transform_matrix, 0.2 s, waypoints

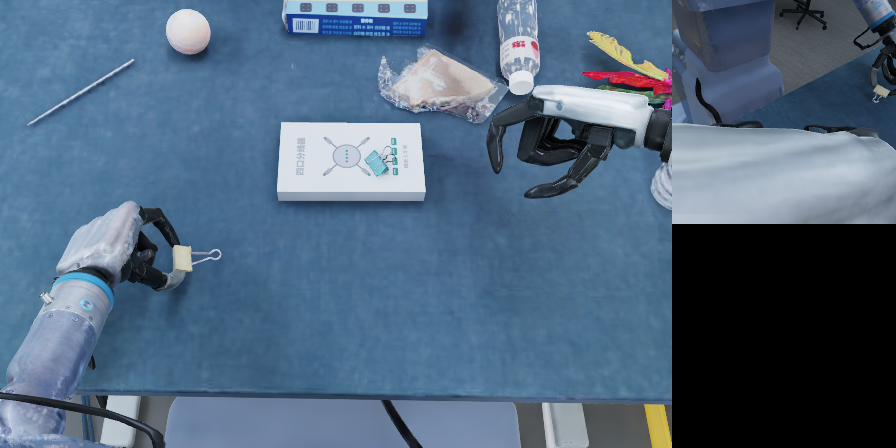R 336 -157 189, -66 63 -41, 64 76 14, 32, tips -15 101 105, -34 129 127, -33 76 79, -49 76 68, -62 75 55. L 304 208 39, 16 -65 -74, 97 25 -1, 31, tips 5 96 112, 24 124 139, 30 74 94, 41 75 75, 56 74 64. Camera -4 2 715, 47 2 -88, 5 -100 0
right matrix: -0.396 0.635 -0.663 0.336 0.165 0.760 0.629 -0.157 0.903 0.140 -0.405 0.189; gripper: 0.032; thumb: -0.015 0.101 0.105; index: -0.034 0.129 0.127; middle: -0.033 0.076 0.079; ring: -0.049 0.076 0.068; little: -0.062 0.075 0.055
left matrix: -0.189 0.968 0.163 0.304 0.718 0.250 -0.650 0.208 -0.670 -0.006 -0.742 0.039; gripper: 0.031; thumb: 0.005 0.096 0.112; index: 0.024 0.124 0.139; middle: 0.030 0.074 0.094; ring: 0.041 0.075 0.075; little: 0.056 0.074 0.064

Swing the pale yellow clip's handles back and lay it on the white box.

right matrix: -0.383 0.661 -0.646 0.330 0.138 0.732 0.667 -0.141 0.913 0.167 -0.371 0.184; gripper: 0.024; thumb: -0.014 0.102 0.103; index: -0.034 0.126 0.126
left matrix: -0.276 0.955 0.106 0.301 0.668 0.270 -0.694 0.195 -0.691 -0.121 -0.713 0.052; gripper: 0.016
